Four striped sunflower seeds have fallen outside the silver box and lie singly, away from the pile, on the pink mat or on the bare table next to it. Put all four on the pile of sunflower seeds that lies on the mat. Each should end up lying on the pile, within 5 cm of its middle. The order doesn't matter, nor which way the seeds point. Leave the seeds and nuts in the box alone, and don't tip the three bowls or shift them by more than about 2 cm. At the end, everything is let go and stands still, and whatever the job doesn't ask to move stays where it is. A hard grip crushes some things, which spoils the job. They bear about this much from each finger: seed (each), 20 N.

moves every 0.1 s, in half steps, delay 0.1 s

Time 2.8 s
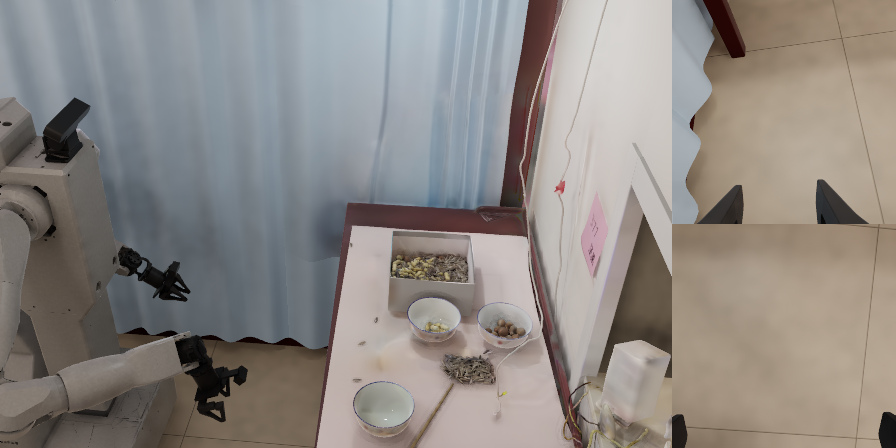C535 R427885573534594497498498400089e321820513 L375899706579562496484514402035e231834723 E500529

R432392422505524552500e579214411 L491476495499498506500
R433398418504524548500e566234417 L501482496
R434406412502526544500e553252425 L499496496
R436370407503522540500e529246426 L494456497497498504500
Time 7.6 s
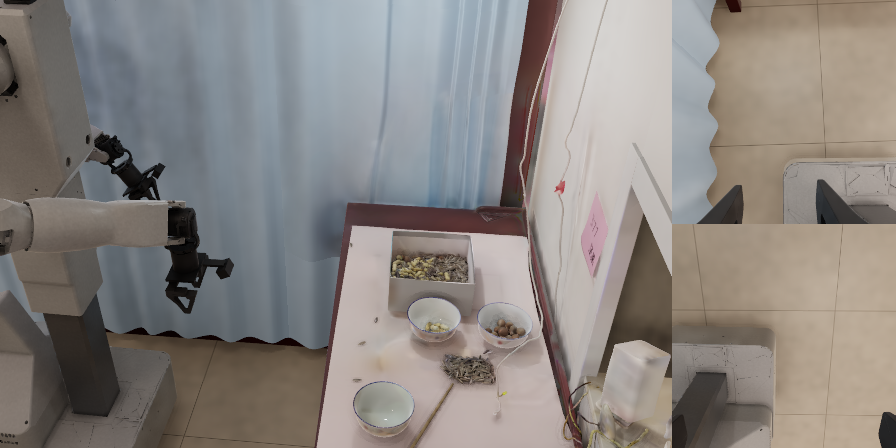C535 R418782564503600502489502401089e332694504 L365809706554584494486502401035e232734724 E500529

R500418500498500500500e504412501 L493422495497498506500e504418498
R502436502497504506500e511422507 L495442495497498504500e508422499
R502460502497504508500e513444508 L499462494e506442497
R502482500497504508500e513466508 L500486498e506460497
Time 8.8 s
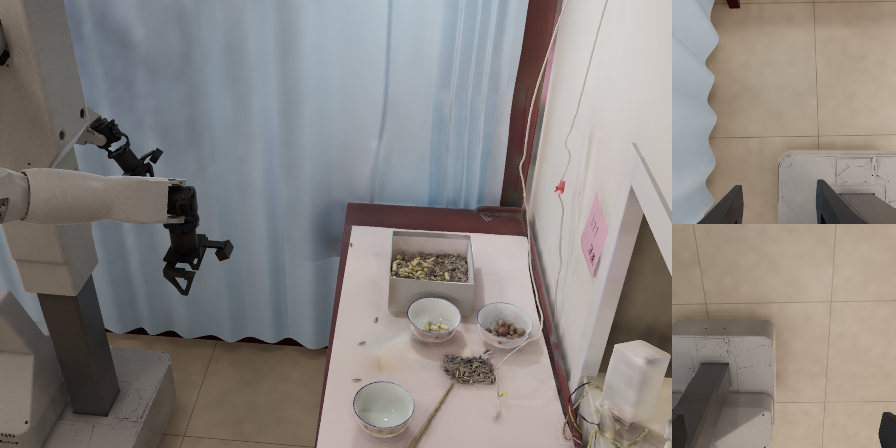C535 R418770564501600501487501401089e334679506 L364798705551586493488500401035e234718723 E500529

Re493510493 Le496518501
Re493510493 Le496518501
E500666
E500665
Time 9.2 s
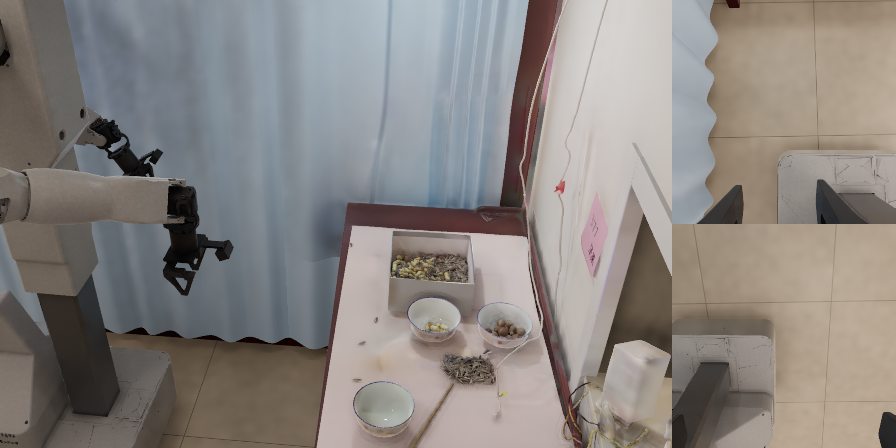C535 R418770564500600501487501401089e334679506 L364798705551586493488500401035e234718723 E500533

E500627
E500550
E500507
hold
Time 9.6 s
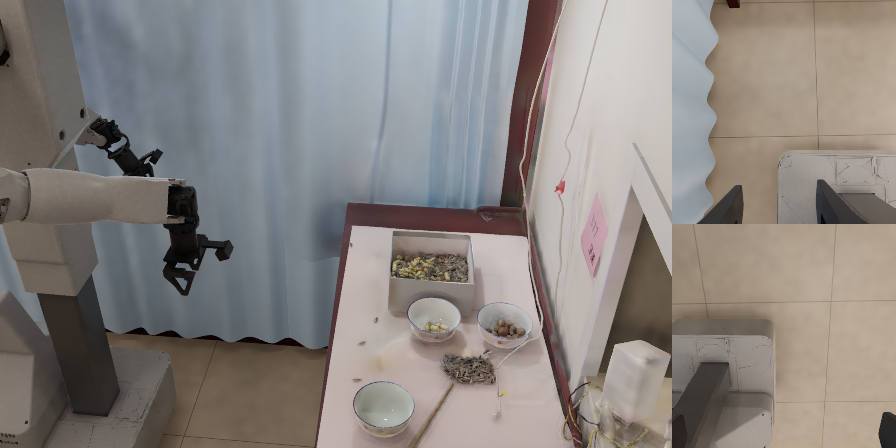C535 R418770564500600501487501401089e334679506 L364798705551586493488500401035e234718723 E500562

hold
R502496500 B504499500
R502496500 B509497501
B514495501
B517494500
B519493500
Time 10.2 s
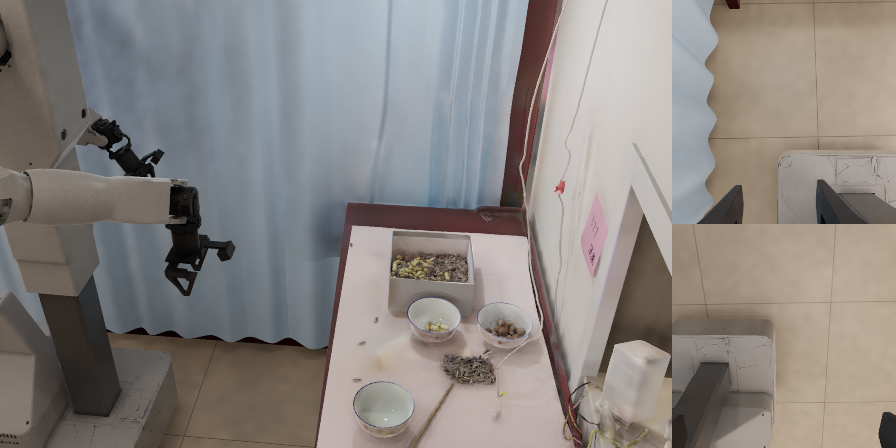C535 R420770563500600501487501401089e336679505 L366798705551586493488500401035e235718723 E500562

B519492500
B519492500
B519492500
B519492500
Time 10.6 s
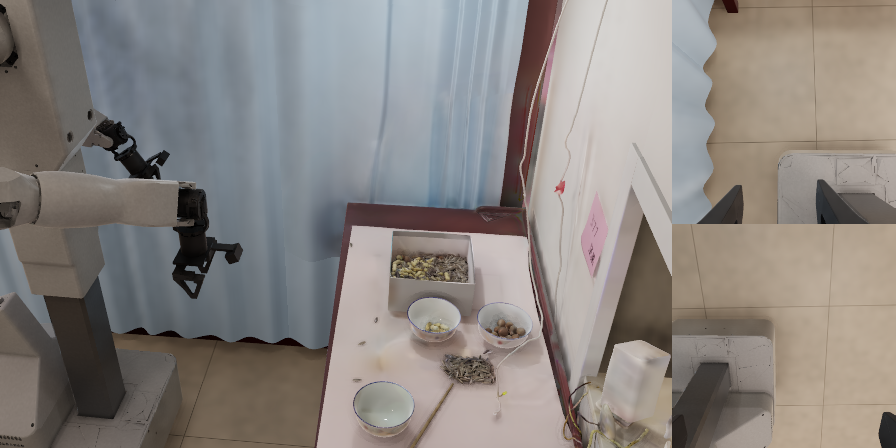C535 R424770561500600501487501401089e340679503 L370798703551586493488500401035e240718721 E500562

B519492500
B519492500
B520492500
B520492500
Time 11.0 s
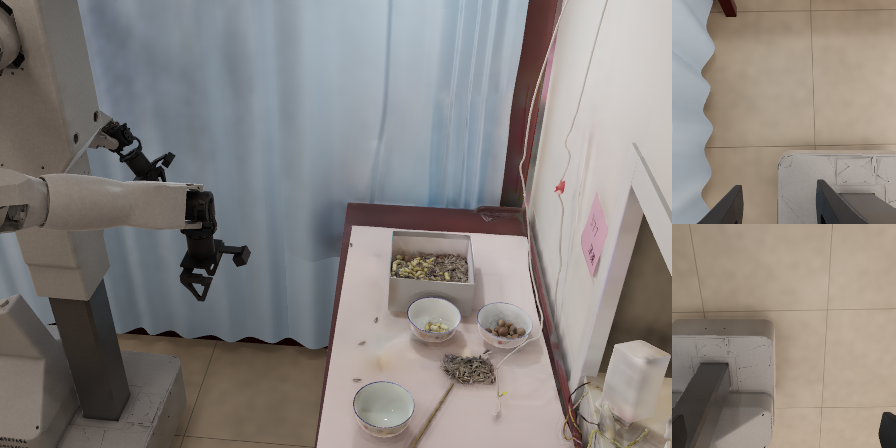C535 R428770559500600501487501401089e345679501 L375798700551586493488500401035e244718718 E500562

B520492500
B519492500
B519492500
B519492500
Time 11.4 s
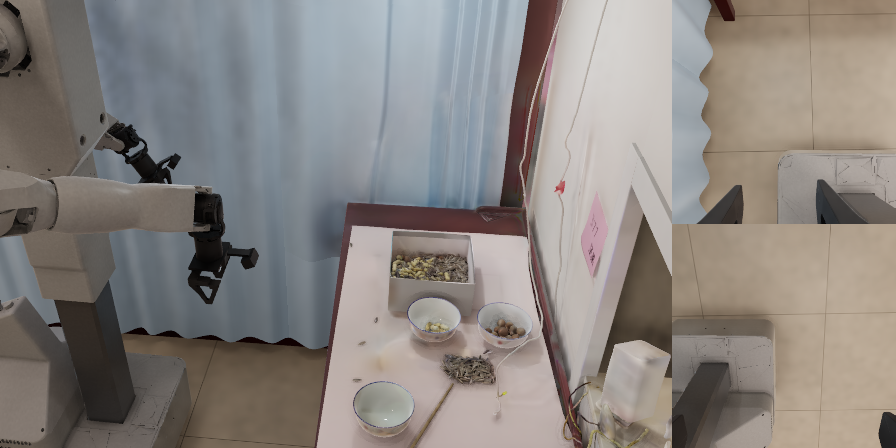C535 R433770556500600501487501401089e349679499 L379798698551586493488500401035e249718716 E500562

B519492500
B519492500
B519492500
B519493500
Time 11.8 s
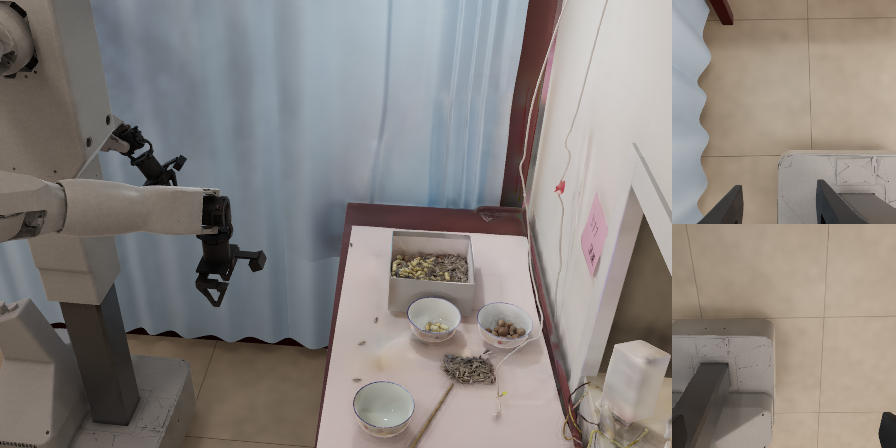C535 R438770554500600501487501401089e354679496 L384798695551586493488500401035e254718713 E500562

B519493500
B520493500
B520492500
B520492500
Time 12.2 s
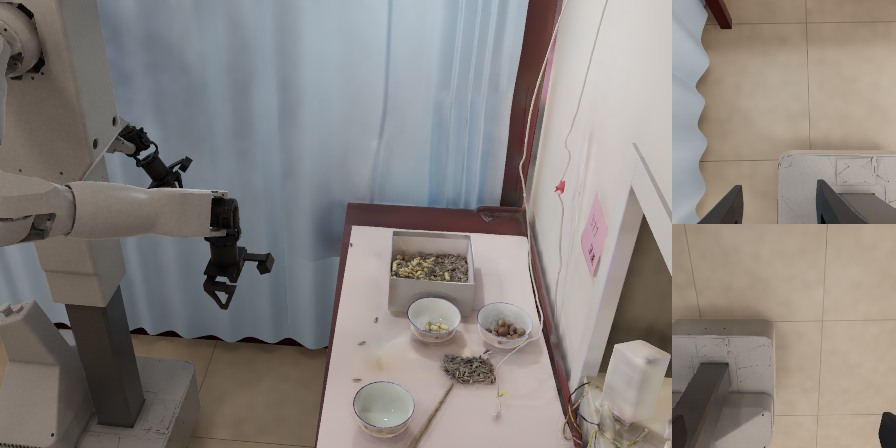C535 R442770552500600501487501401089e358679494 L388798694551586493488500401035e258718712 E500562

B519492500
B519492500
B519492500
B519492500
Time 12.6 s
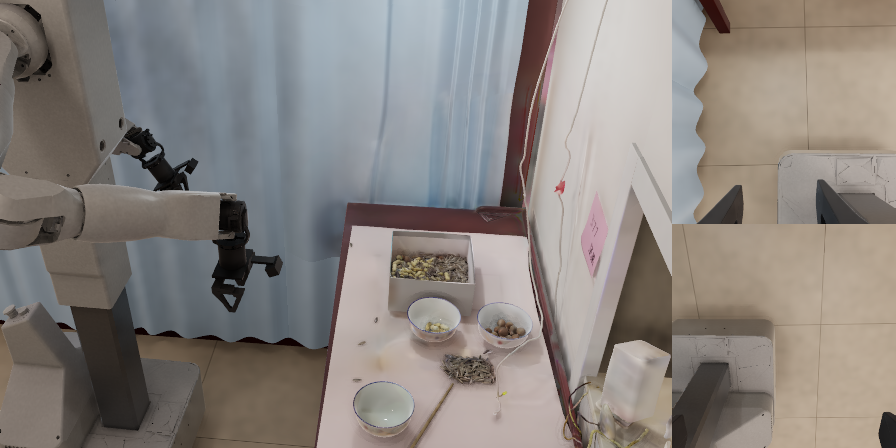C535 R447770550500600501487501401089e363679492 L393798691551586493488500401035e262718709 E500562

B519492500
B519492500
B519492500
B519492500
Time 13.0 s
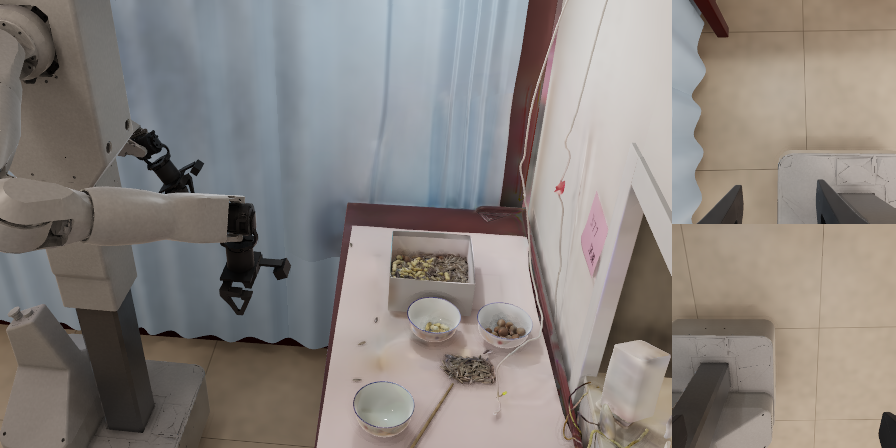C535 R451770547500600501487501401089e367679490 L397798689551586493488500401035e267718707 E500562

B519492500
B520492500
B520492500
B520492500
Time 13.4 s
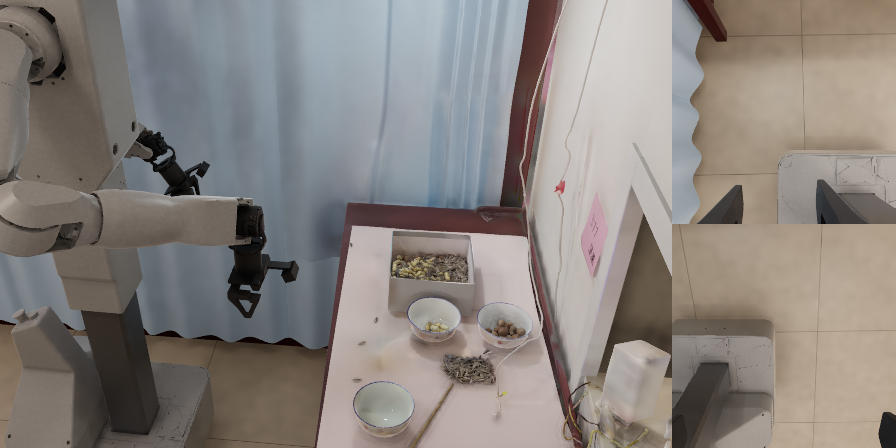C535 R456770545500600501487501401089e372679487 L402798687551586493488500401035e271718705 E500562

B519492500
B519492500
B519493500
B519493500
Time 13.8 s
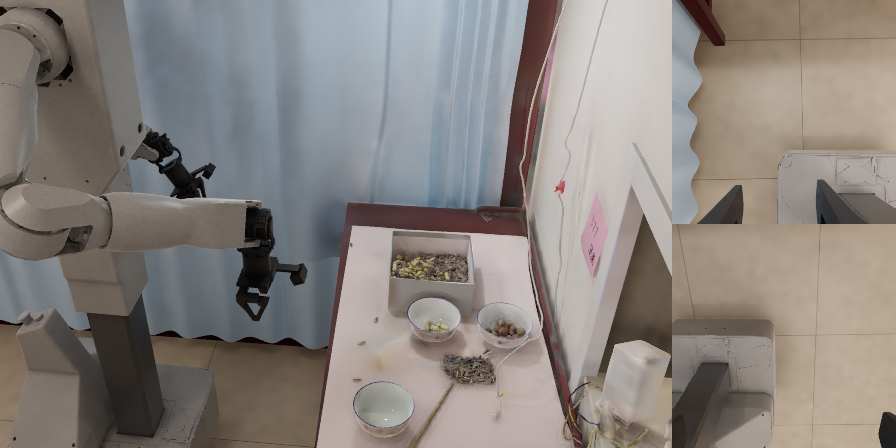C535 R460770543500600501487501401089e376679485 L406798684551586493488500401035e276718702 E500562

B519493500
B519492500
B519492500
B519492500
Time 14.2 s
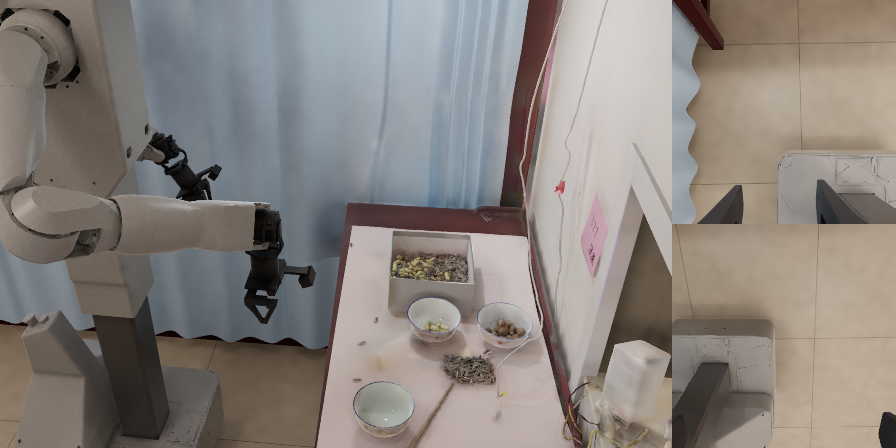C535 R465770540500600501487501401089e381679483 L411798682551586493488500401035e281718700 E500562

B520492500
B520492500
B520492500
B519492500
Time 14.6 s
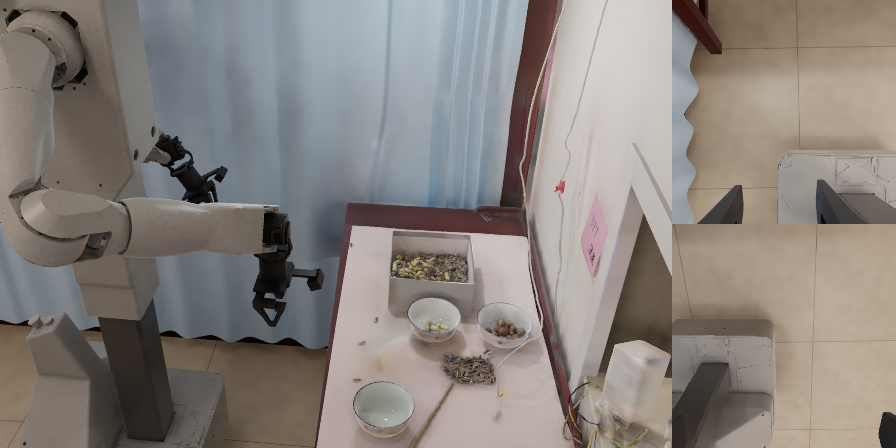C535 R469770538500600501487501401089e385679480 L415798680551586493488500401035e285718698 E500562

B519492500
B519492500
B519492500
B519492500
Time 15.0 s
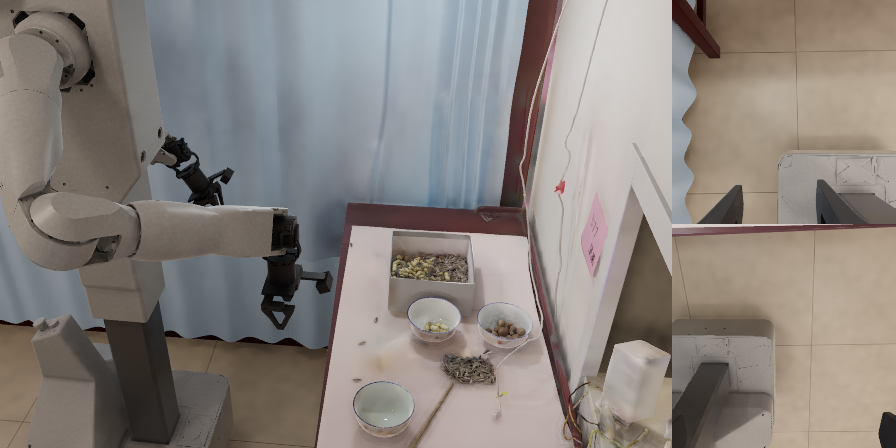C535 R474770536500600501487501401089e390679478 L420798678551586493488500401035e289718696 E500562

B519492500
B519492500
B519492500
B519492500
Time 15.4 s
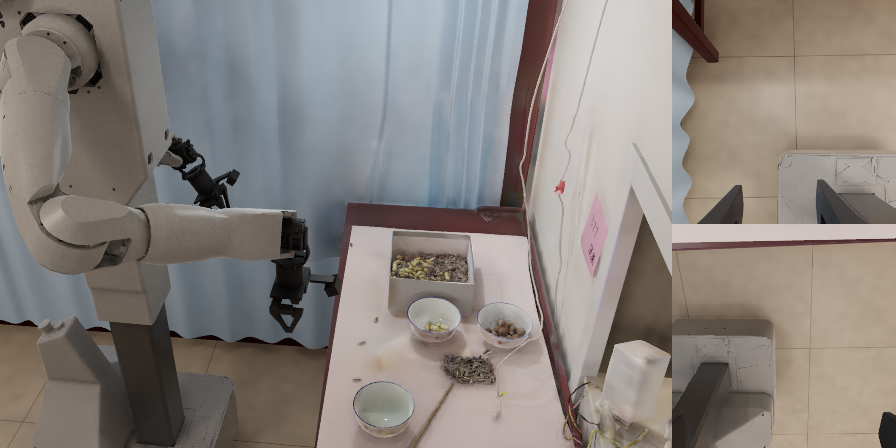C535 R478770534500600501487501401089e394679476 L424798675551586493488500401035e294718693 E500562

B520492500
B520493500
B520493500
B519492500
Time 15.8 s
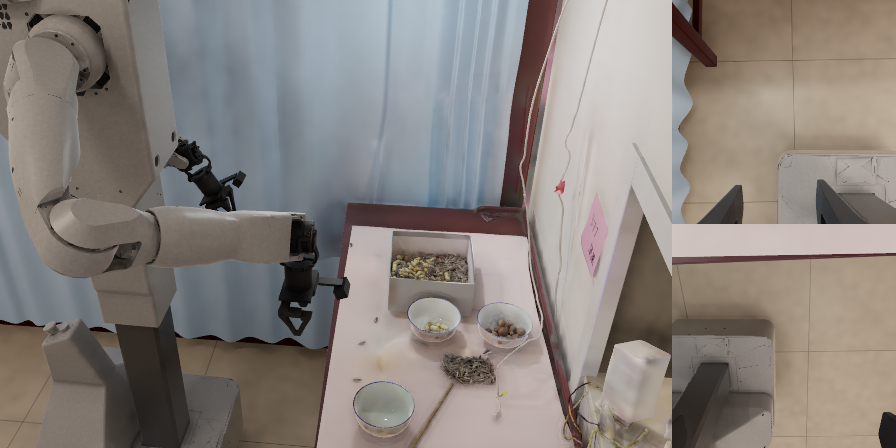C535 R483770531500600501487501401089e399679474 L429798673551586493488500401035e298718691 E500562

B519492500
B519492500
B519492500
B519492500
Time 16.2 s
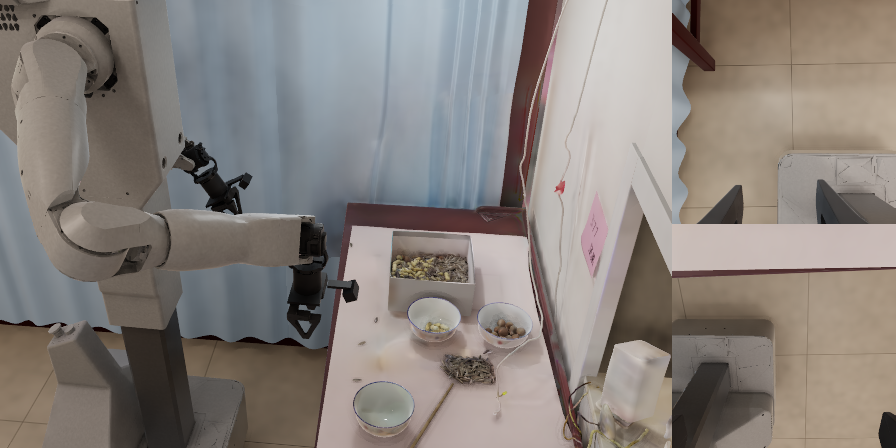C535 R487770529500600501487501401089e403679471 L433798671551586493488500401035e303718689 E500562

B519492500
B519492500
B519492500
B519492500
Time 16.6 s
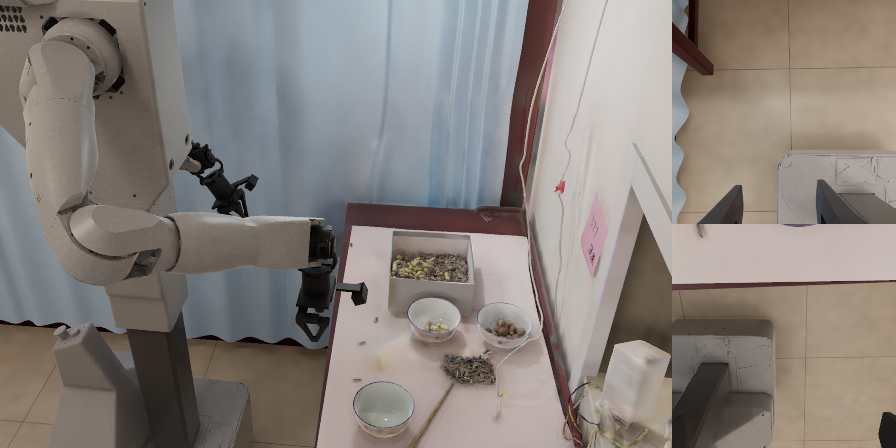C535 R492770527500600501487501401089e408679469 L438798668551586493488500401035e307718686 E500562

B520492500
B520493500
B520493500
B519492500
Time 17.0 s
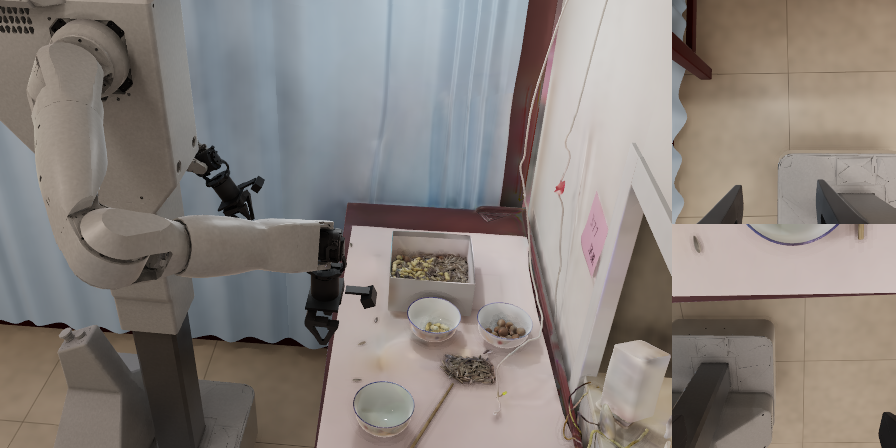C535 R496770524500600501487501401089e412679467 L442798666551586493488500401035e312718684 E500562

B519492500
B519492500
B519492499
B519492500
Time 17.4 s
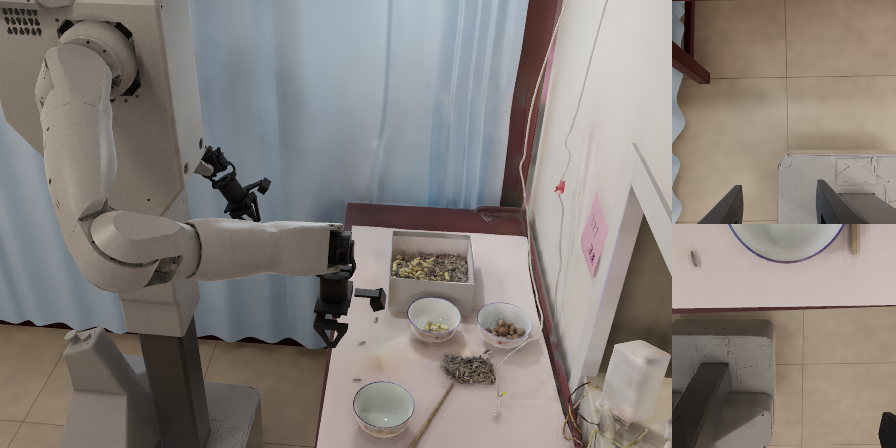C535 R501770522500600501487501401089e417679465 L447798664551586493488500401035e316718682 E500562

B519492500
B519492500
B519492500
B519492500
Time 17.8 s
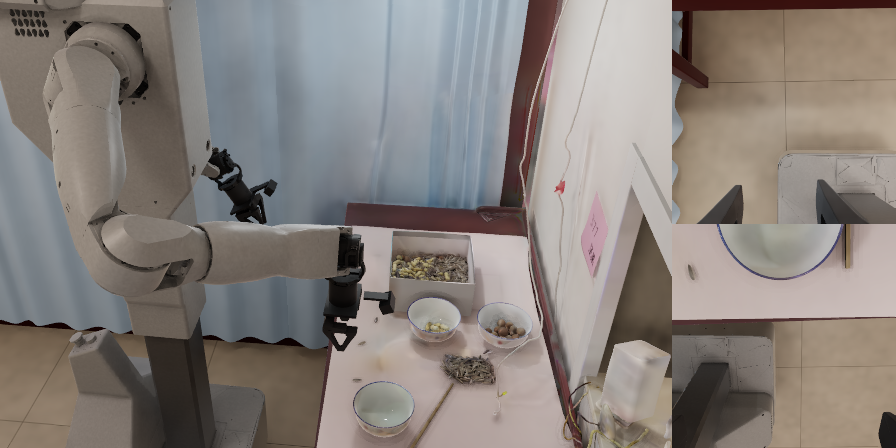C535 R505770520500600501487501401089e421679462 L451798662551586493488500401035e321718680 E500562

B520492500
B520492500
B520493500
B519493500
